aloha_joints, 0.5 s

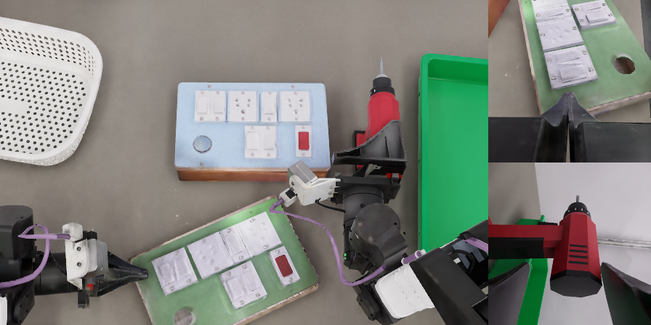R joints 30 106 23 81 33 -92, 390 -225 127, 100 -5 -6, 6 5 100, 80. L joints -3 77 14 16 72 45, 200 139 62, 15 -96 -22, -99 -16 3, 0. Camera -4 0 962, 39 -1 -92, 1 -100 2
[-0.050, 1.343, 0.248, 0.271, 1.265, 0.785, 0.00, 0.515, 1.847, 0.394, 1.412, 0.570, -1.614, 0.92]

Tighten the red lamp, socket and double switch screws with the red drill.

[-0.052, 1.357, 0.239, 0.244, 1.210, 0.781, 0.00, 0.513, 1.833, 0.391, 1.450, 0.550, -1.600, 0.92]
